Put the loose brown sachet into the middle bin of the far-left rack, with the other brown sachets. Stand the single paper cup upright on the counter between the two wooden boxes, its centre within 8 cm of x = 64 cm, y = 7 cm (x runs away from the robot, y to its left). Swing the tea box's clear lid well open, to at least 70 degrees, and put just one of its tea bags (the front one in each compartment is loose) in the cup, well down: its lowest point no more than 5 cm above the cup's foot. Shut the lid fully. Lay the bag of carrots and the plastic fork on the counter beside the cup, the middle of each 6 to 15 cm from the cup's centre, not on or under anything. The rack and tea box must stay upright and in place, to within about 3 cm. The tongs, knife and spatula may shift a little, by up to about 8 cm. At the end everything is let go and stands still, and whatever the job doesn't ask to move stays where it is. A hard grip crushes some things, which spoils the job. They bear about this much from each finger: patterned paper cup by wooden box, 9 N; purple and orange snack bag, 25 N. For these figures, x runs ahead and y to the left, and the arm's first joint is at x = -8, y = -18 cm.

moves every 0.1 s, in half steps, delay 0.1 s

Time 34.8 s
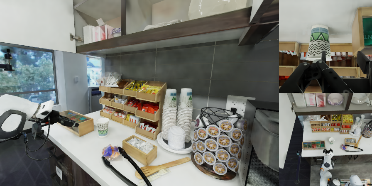C510 R400582417554554565423500564049e324489305

R361516504519472494486
R368522521521472493495
R375528544521472491500
R379532562521472491500e437622480
R379536578521472491500e437642480
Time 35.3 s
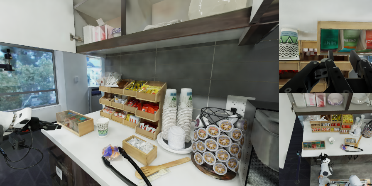C510 R374587419542544579412499548034e317498299

R376540584523470489500
R395532576521474489500
R412526568517478492500
R442516550513486494500
R464504535510490499500e486560486
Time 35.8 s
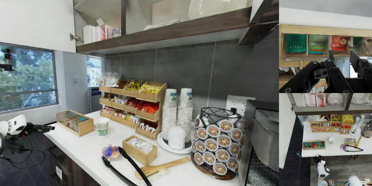C510 R357594429533535588406501534034e310515297

R477494523506496501500
R484486518504496501500
R484486514
R483488512
R487490510
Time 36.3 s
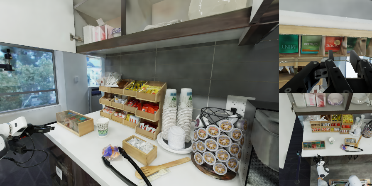C510 R356594431531533589405501532034e309521296

R493496505
hold
R502506500
R502504500
hold
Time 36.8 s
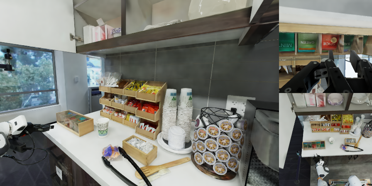C510 R355593432530533590405500532034e308521295

hold
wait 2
R504506514500506500500
R510512529500512500500
R517518554502522500500
R521524572504528499500
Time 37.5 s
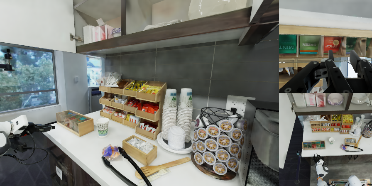C510 R357595435536535586408500538034e308527294

R519528586506530497500
R516534593507528495500
R517534585509518493500
R527532573509510493500
R533526554507506495500
